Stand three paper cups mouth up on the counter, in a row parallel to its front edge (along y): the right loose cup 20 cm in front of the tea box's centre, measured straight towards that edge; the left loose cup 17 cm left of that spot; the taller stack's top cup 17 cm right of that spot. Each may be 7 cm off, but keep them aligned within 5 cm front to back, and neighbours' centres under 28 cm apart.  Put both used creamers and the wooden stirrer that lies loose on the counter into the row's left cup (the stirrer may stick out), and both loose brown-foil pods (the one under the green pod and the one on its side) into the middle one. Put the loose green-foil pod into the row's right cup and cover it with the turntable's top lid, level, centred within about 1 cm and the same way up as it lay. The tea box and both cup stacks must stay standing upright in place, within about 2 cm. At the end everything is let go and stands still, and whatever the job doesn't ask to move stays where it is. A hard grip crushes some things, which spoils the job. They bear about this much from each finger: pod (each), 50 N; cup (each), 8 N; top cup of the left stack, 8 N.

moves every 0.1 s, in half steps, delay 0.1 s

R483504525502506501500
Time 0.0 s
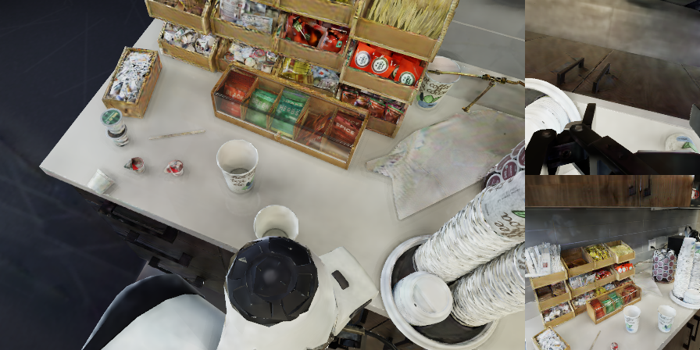C562 R517664266519598499404518523087e433589170

R466508547501512503500
R451512571502516504500
R444512586502518505500
R444512590502520505500
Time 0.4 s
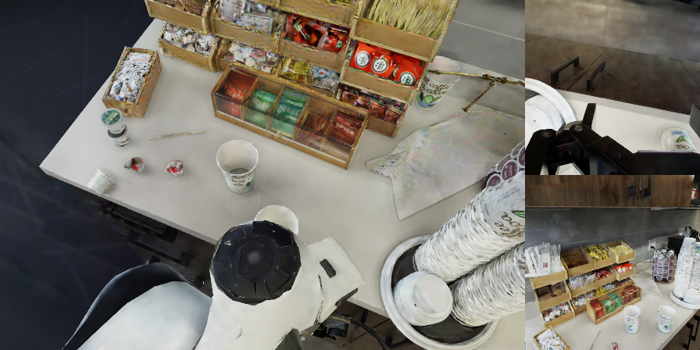C562 R511666273518598499406517529087e434587172

R446508591502522505500
R448506592502522505500
R449506593501522507500
R448506595501522507500
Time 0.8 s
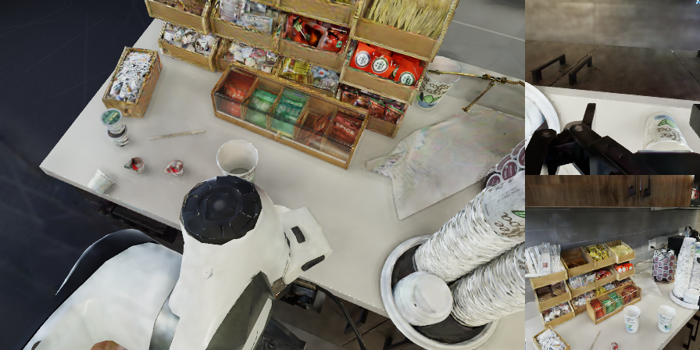C562 R502668284516599499409515538087e437582179

R448506595501522507500
R446508596501522507500
R446508596501522507500
R443508596501522507500
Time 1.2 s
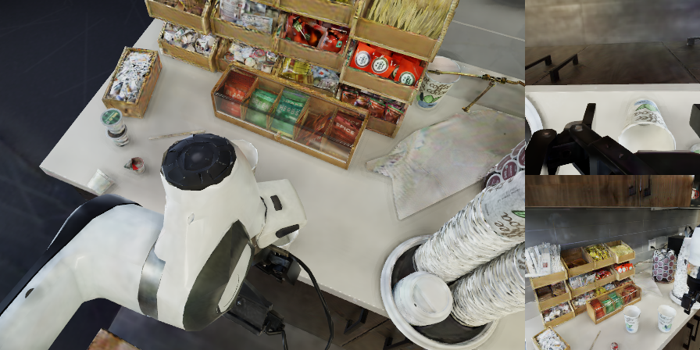C562 R494670296513599498413513547087e441578188

R443508596501522507500
R443508596501522507470
R443508596502522508470
R442510598502522508474
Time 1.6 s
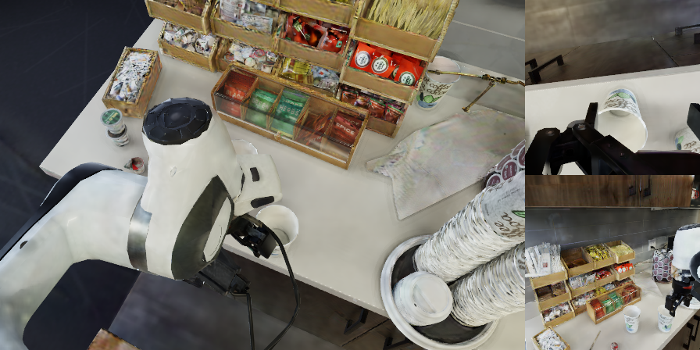C562 R486672308511599498418511556074e444574197

R442510598502522508484
R440510597501522507494
R440510597501522507500
R439510599502522508500
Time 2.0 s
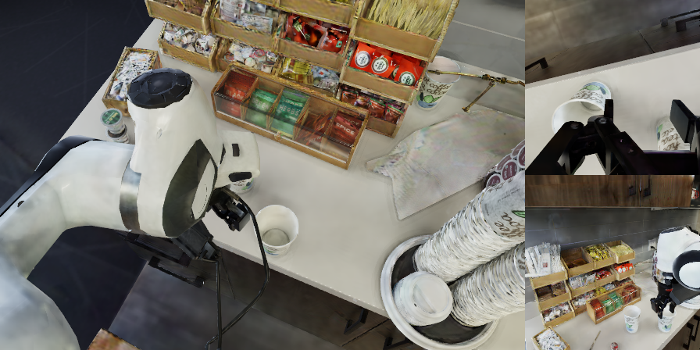C562 R478673320509600498424509564057e448572208

R439510599502522508500
R439510599501522510500
R438510598501522510500
R439510599501522510500
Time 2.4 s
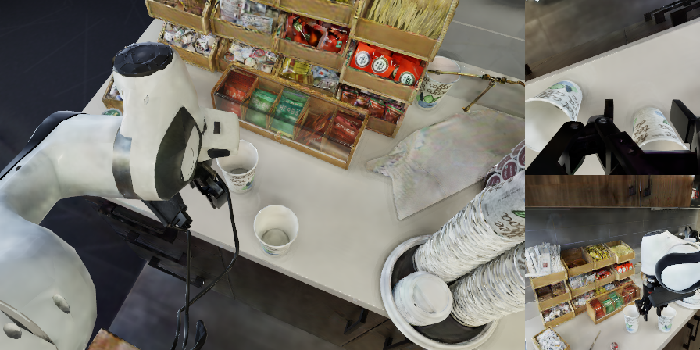C562 R470675332506600498430506571057e452572218

R439512599501522507500
R442512598501522507500
R444512599502522505500
R462508575501516503500
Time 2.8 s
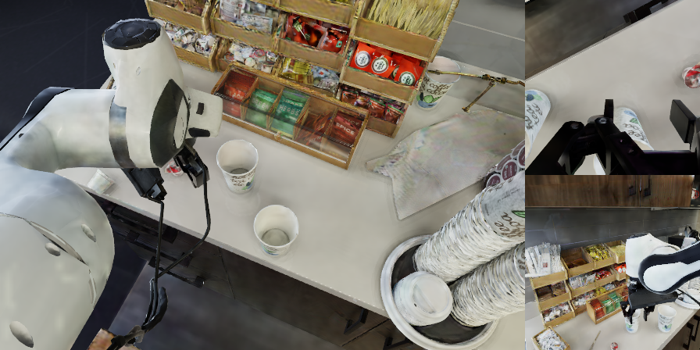C562 R460677343502600499438502578057e456573229

R467506571501514503500
R471504564499514502500
R469502563500514500500
R477502549500510500500
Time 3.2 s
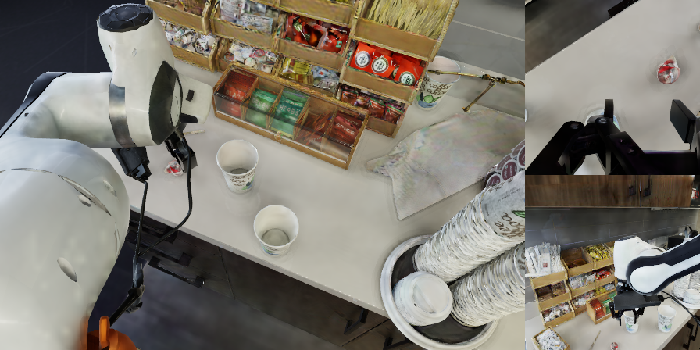C562 R456678351500600499443501582057e459575236

R478502543500508500500
R484500537500508500500
R485498535500508500500
R486498533498506499500
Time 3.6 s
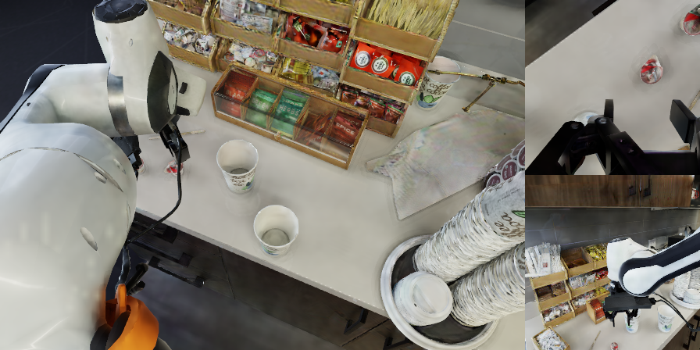C562 R453679356499600500446500584057e460576241

R488498530
R489500528498506499500
R488498525498506499500
R489498524498506499500
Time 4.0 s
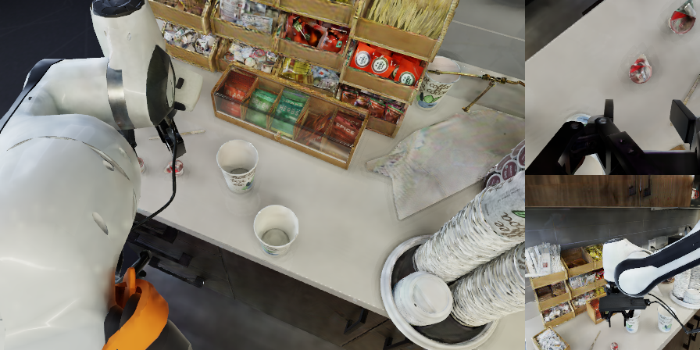C562 R451680359498600501448499586057e461577244

R493496521
R496496516
R499496511
R501496507
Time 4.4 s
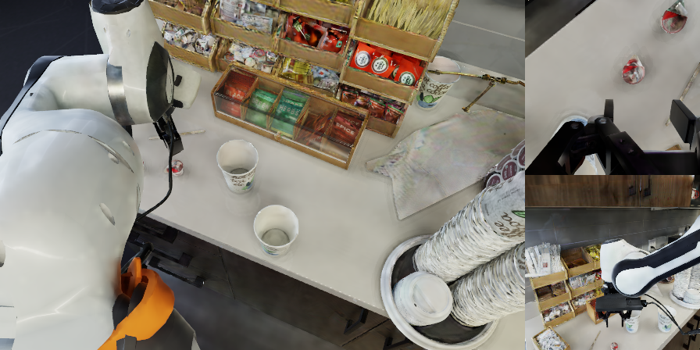C562 R450680361498600501449498586057e462578246

R502494505
R500494504
R499496502
hold
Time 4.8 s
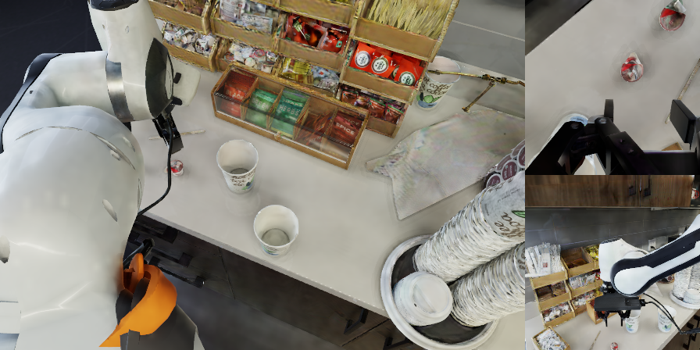C562 R450680362499600500450499587057e462579246

hold
hold
hold
hold
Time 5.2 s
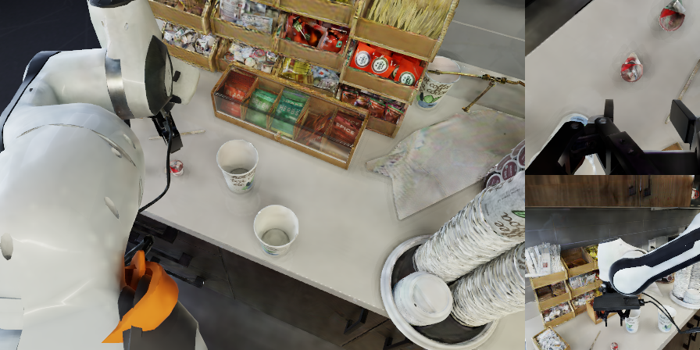C562 R450680362499600499450500586057e462579248

hold
R498528499500494500500
R496554500500488500500
R492580502500482500500
R489596503502478501500
R491602504503478502500
R492600502503478502500
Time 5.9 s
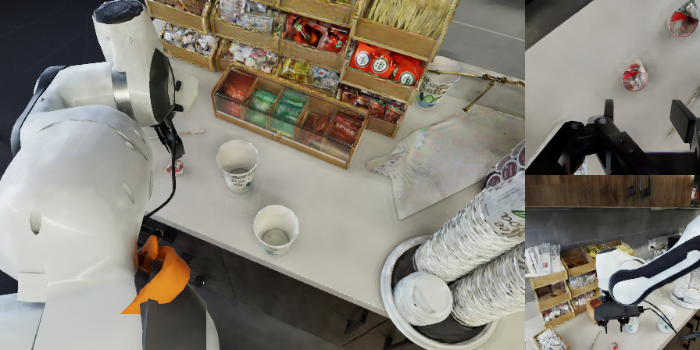C562 R448691362500600497444502583057e464581252

R496594502504482500500
R498588503506486501500
R499578502506490501500
R502570501506492501500
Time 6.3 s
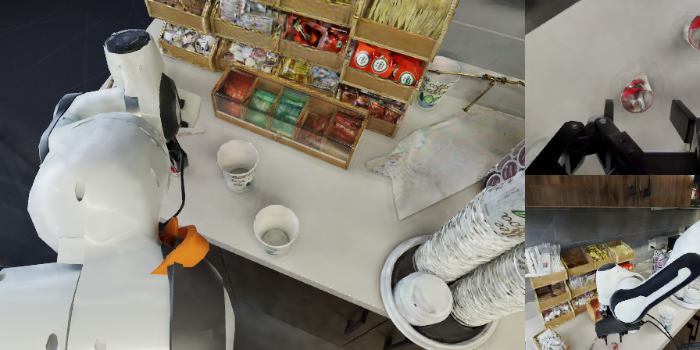C562 R447703362500600497439502579057e466585257

R504552500504494500500
R504536500504496500500
R504520500504498500460
R504510500506498501460
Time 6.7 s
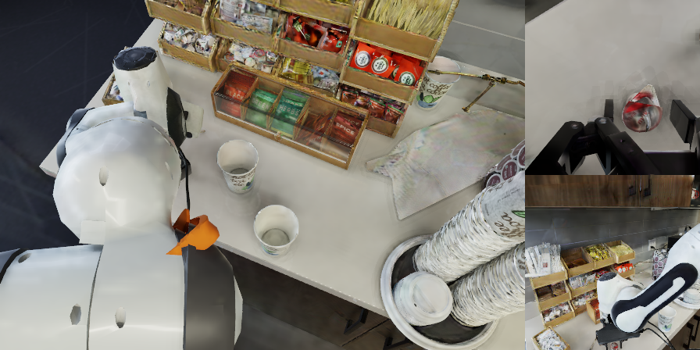C562 R447711362499600497437502578056e467587261

R504504500507498499460
R504502500507498499460
R504504498505498498467
R504504498504498500471
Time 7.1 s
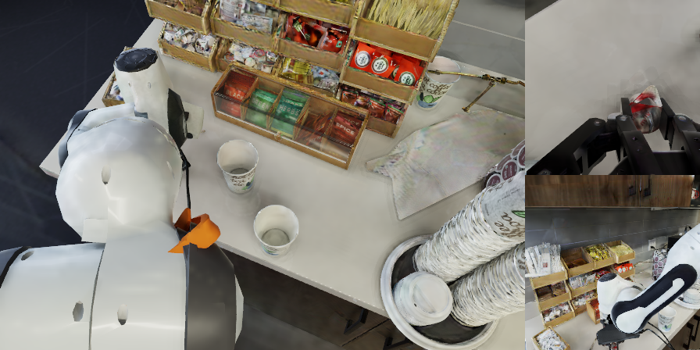C562 R447712363499600497437501578029e467587261

R506456494504498500471
R508410493503500499471
R520366489502504501490
R529338482499506502490
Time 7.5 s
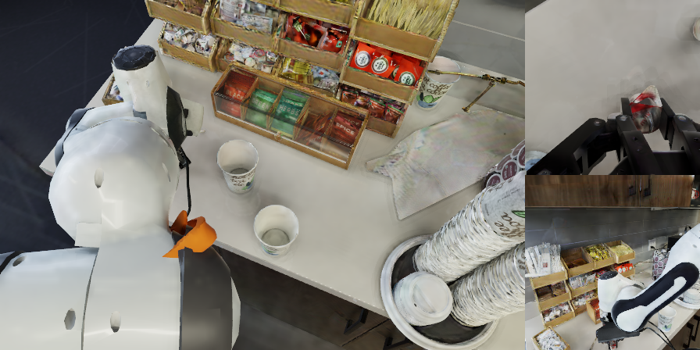C562 R448705364500600501438499578029e466585257

R551330476497512501490
R568338474496516502490
R579366474495520504490
R586390473495522504490
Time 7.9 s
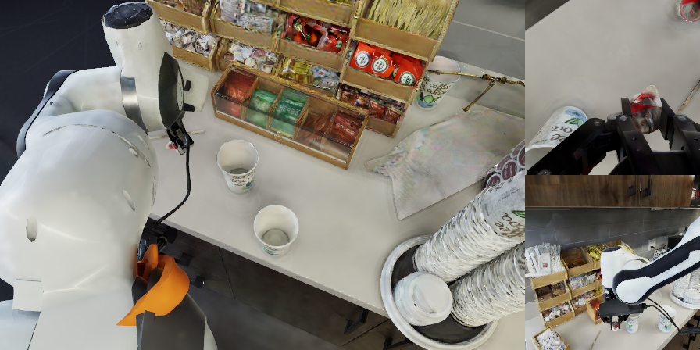C562 R457682362502600502444500583029e463579247

R586430475496522507490
R583458476496520507490
R575488478496518507490
R562504480496514507490
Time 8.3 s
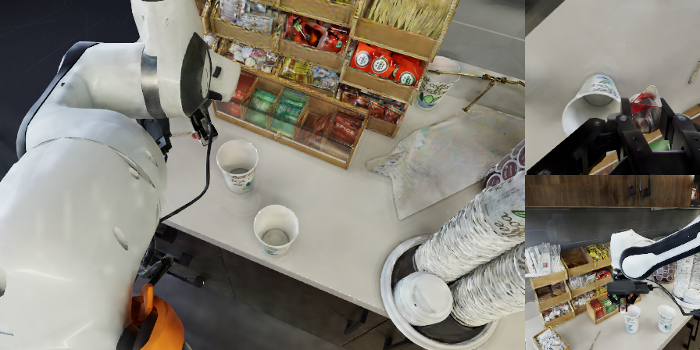C562 R472674360502600502454499589029e463577242

R546512480495510509490
R525510484496506507490
R516510488496504507490
R514510492498504508490
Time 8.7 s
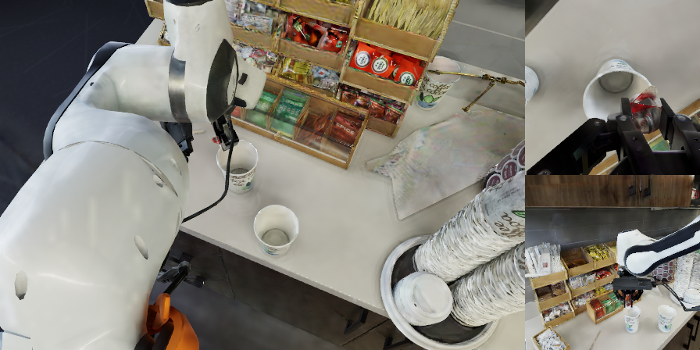C562 R479675358502600501459500591029e465577242

R513510494499504506490
R515510494499504506490
R514510496499504506490
R513510498501504507490
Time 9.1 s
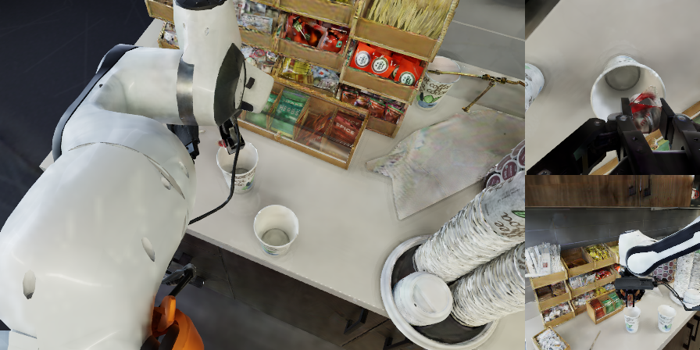C562 R482676357502600500461501592029e465577242

R513510501501504507490
R512510500501504507490
R506506501501502507490
R499504502501502507490
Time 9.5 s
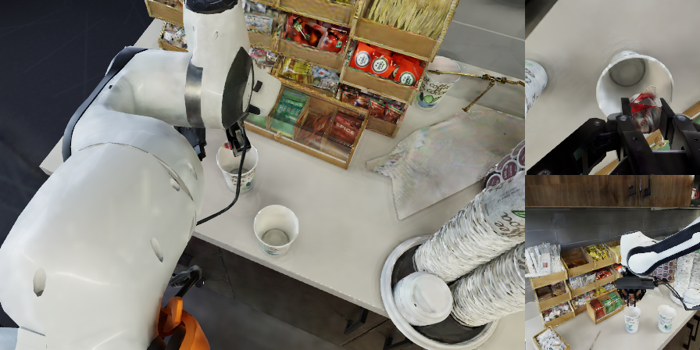C562 R485678356502600499463501593029e466577242

R495502504501500507490
R494502503502500505490
R494502503502500505490
R494502503502500505490
R495502502502500505490
R496500502
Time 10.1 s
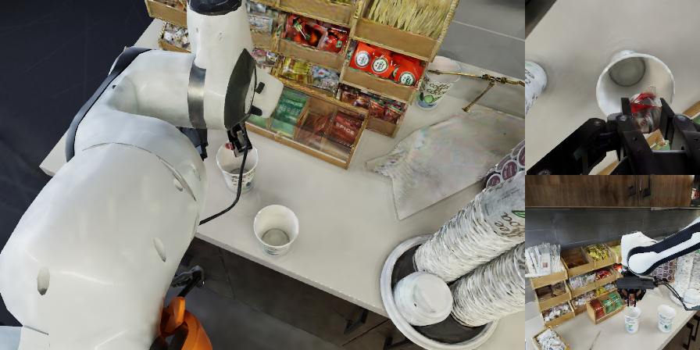C562 R485678356500600500463500593029e466577242

hold
hold
hold
hold
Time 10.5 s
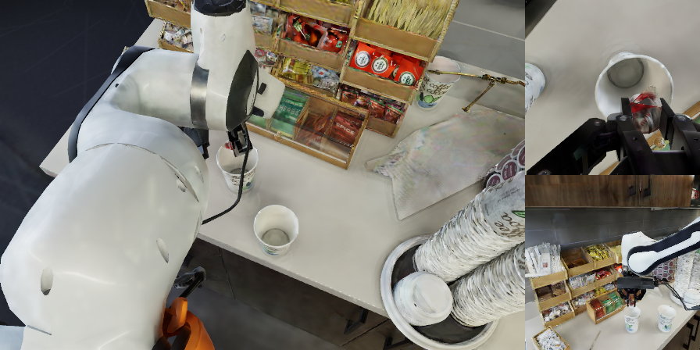C562 R485678356499600500463500593029e466577242

hold
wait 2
R501524498
R500546496
R500564496
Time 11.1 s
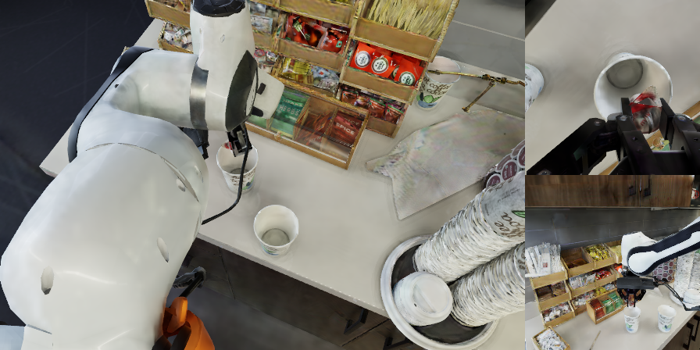C562 R484679357499600500463499593029e467577242

R501574494
R503566495
R505558496
R506540497
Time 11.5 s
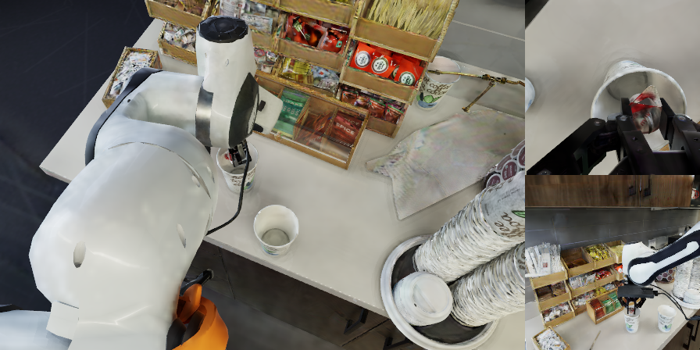C562 R483689356497600500463499593029e468578245

R508528498
R511514497498500495514
R511506497498500495505
R511502497498500495505
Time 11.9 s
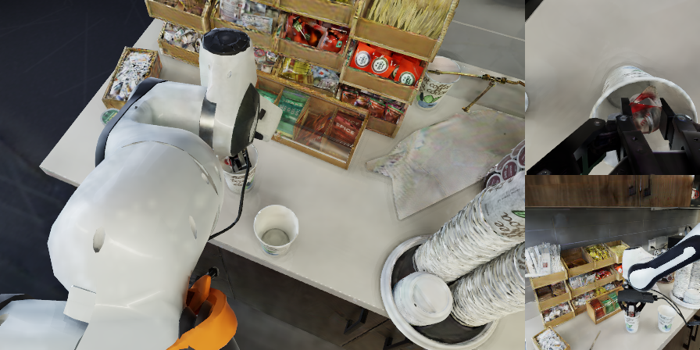C562 R483694356496600500463498593032e469579247

R511500497498500495500
R511478497498500495500
R511456497498500495500
R511432497
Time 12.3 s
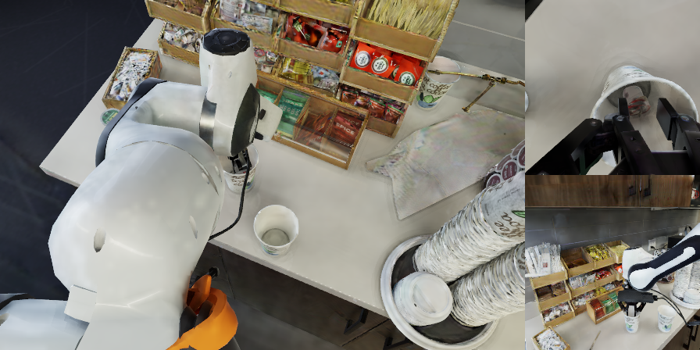C562 R483693357497600501463498593033e469579246

R508416493
R496408491496502495500
R484408491
R452428496497508498500
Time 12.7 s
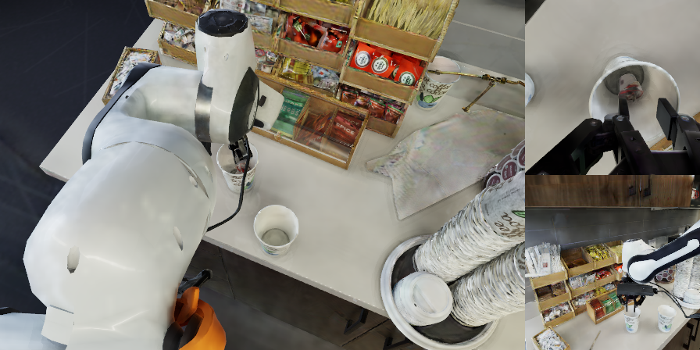C562 R484682357499600501463498593033e467578244

R424448500496512500500
R402472502496516500500
R394486504495516502500
R396492505495518502500
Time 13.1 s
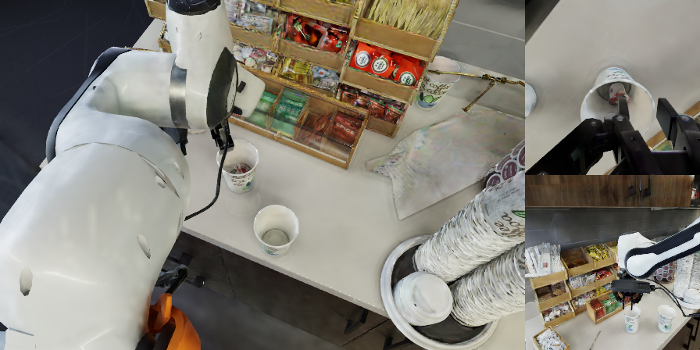C562 R473677359499600502467498594033e464577242

R400494505496518500500
R404496507496518500500
R405498510496518500500
R405500513496518500524
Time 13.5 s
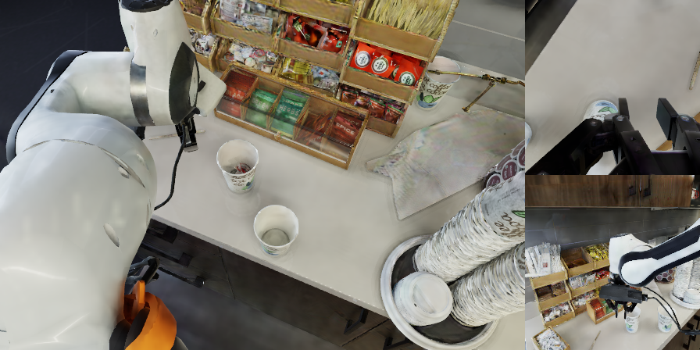C562 R457677359498600502474498597033e462577243

R406500516497518498524
R407502518495518497520
R407502518495518497511
R437500515495512497500
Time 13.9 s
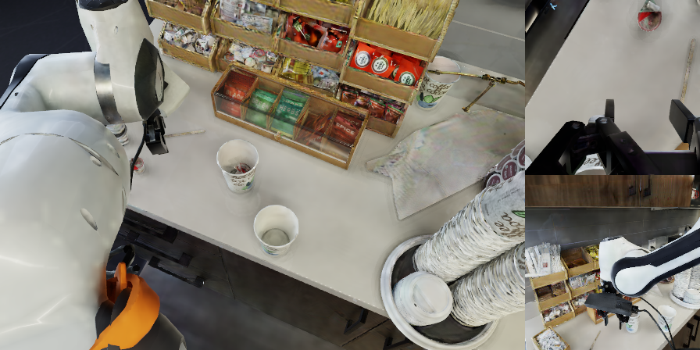C562 R445678361498600502481498598057e460578244

R444500514495512497500
R451498514496512495500
R449498513496512495500
R460496510496510495500
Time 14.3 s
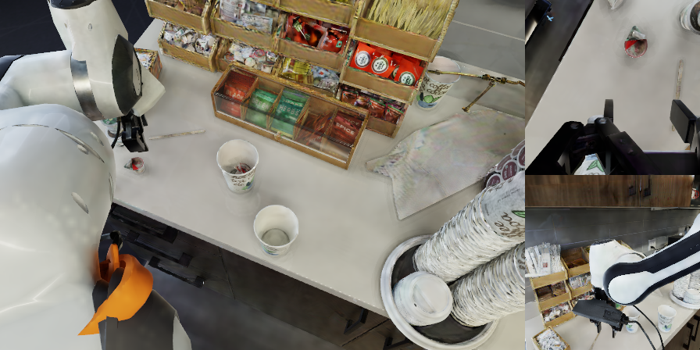C562 R435678362497600502486497599058e459579247

R464496507495508497500
R471496507495508497500
R474496506494508494500
R474498506494506494500
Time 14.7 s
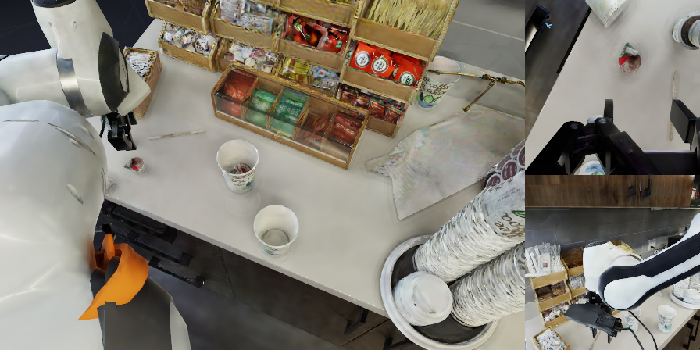C562 R430679363497600502489497599058e458580249

R474498506496506495500
R475498504496506495500
R477496503496506495500
R479496504496506495500
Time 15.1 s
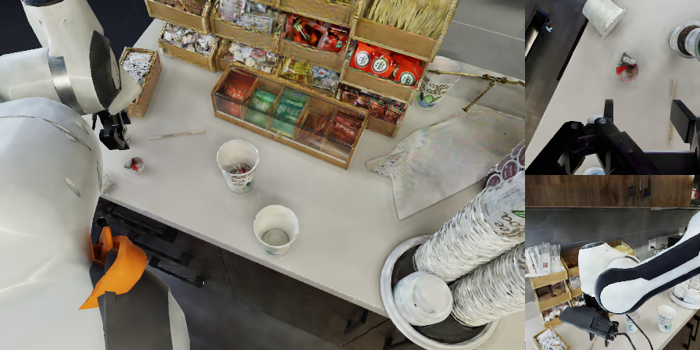C562 R426679364497600502491498600058e458580250

R484496505496504495500
R489496503496504495500
R495496502496504495500
R497496501496504495500
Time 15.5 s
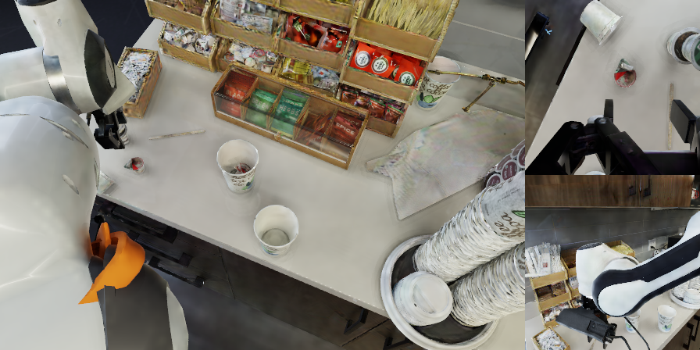C562 R424679364497600502491498600058e457581251

R497494501496502495500
R497494501496502495500
R496496502
hold
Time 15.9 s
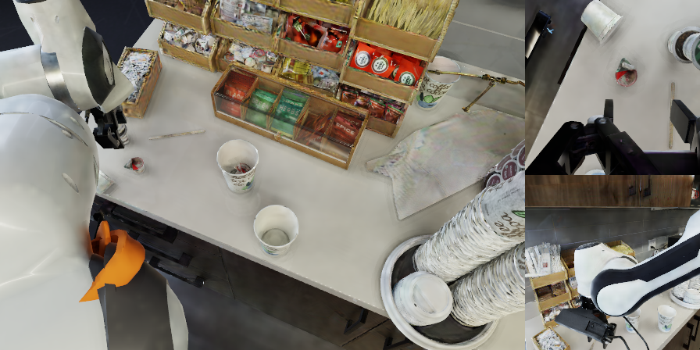C562 R424678364498600501492499600058e457581252

hold
hold
R504500500
hold
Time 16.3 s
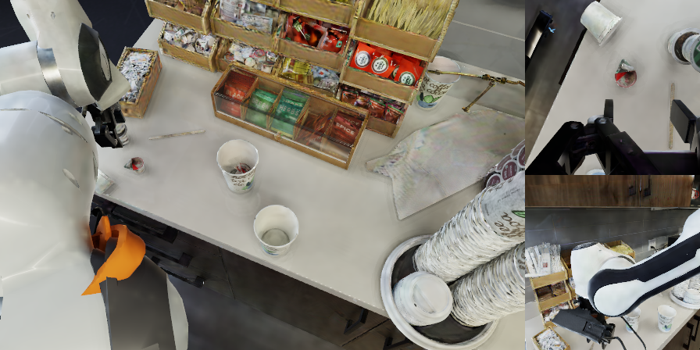C562 R424679365499600500493500600058e457581253

hold
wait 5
R502526497500496500500
R502554497500492500500
R503580495500490500500
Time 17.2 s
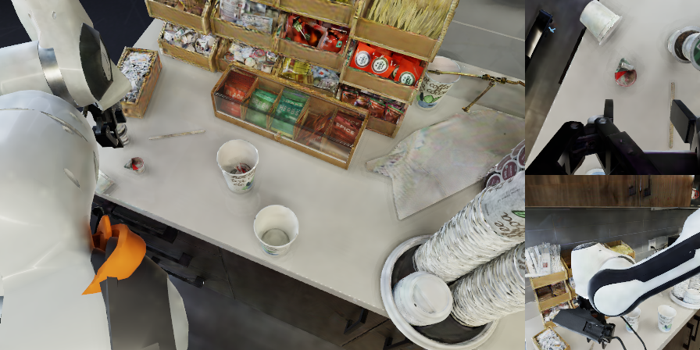C562 R424679364499600500492500600058e457582253

R501598498502488501500
R500606500502488501500
R499604502503488502500
R499598502503490502500
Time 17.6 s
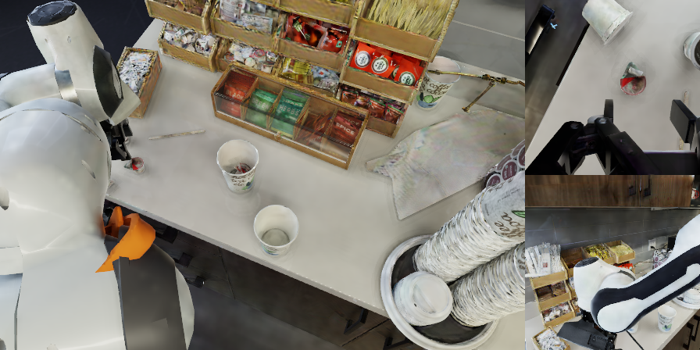C562 R425691363500600498488502599058e458584257

R496592502503492502500
R496580502504494500500
R496572502506496501500
R496554502505496503500
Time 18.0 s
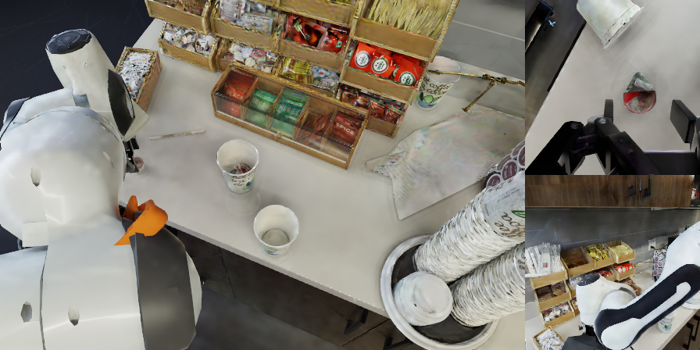C562 R425706364500600498485502599058e458587262

R497540501
R497524501503500502460
R497514501504500500460
R496510502506500501460
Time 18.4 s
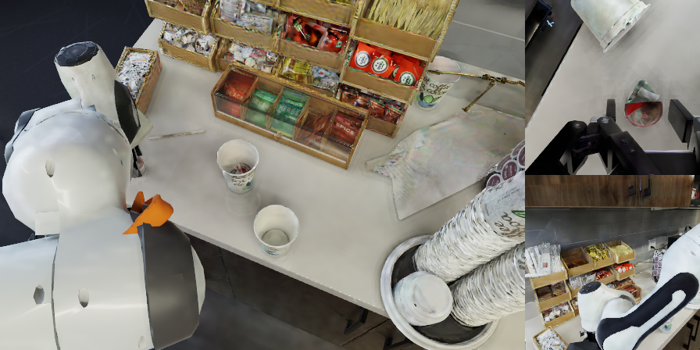C562 R425710363500600497484502599044e459589264

R496508502506500501460
R497508501506500501466
R497508501504500500472
R502462497503500502472
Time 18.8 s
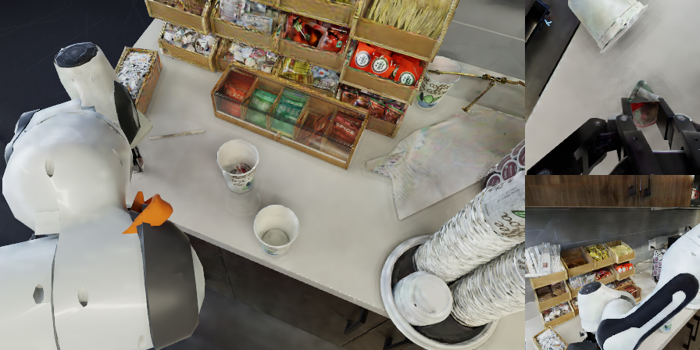C562 R425710364500600499484501599028e458589264

R506418494502500501472
R529380489
R551354483
R577354477
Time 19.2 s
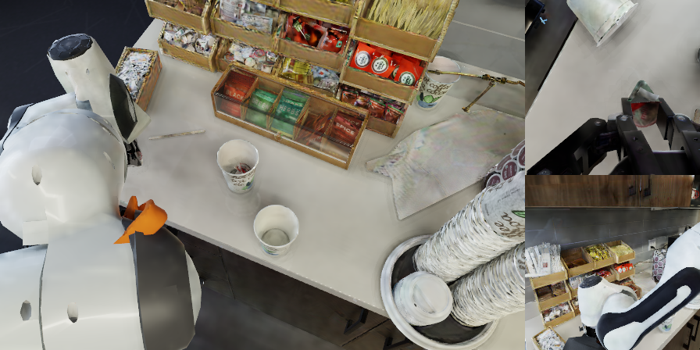C562 R427699365500600502484498599028e458585259

R593364474
R594392473495498504490
R587414471495498504490
R579434471494498506490
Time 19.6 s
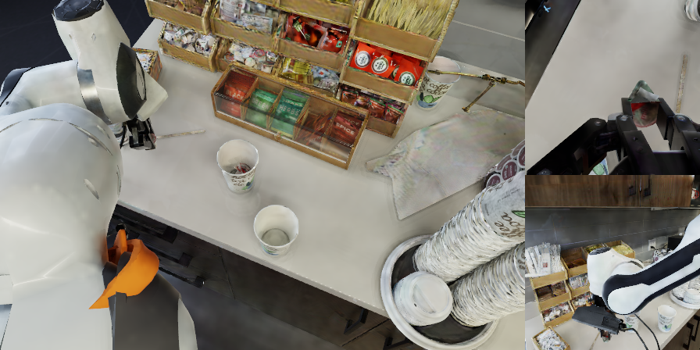C562 R442682364501600503485498599028e459580249

R574446471494496506490
R574456471494496506490
R577462470494496506490
R578470468494496506490
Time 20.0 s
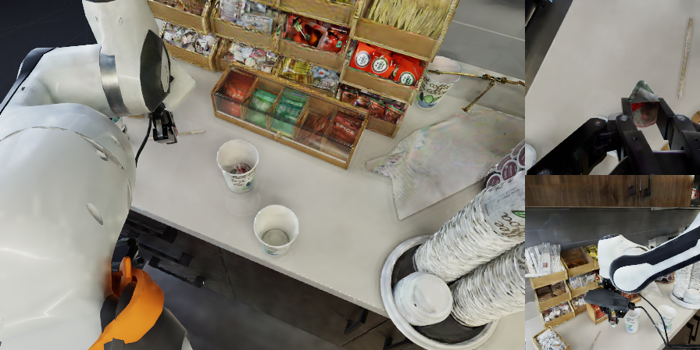C562 R453676363501600502485498599028e461578245

R578476468494496506490
R578484468495498504490
R578490468497498505490
R551492471496496507490
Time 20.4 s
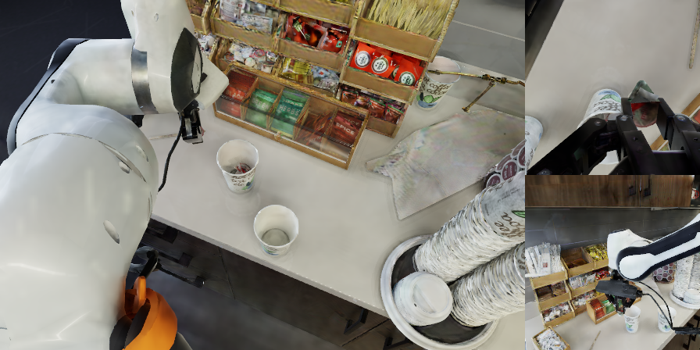C562 R468674360502600501486499599028e463577243

R545498473496496507490
R539500476496496507490
R538502478499496506490
R527500481499496506490
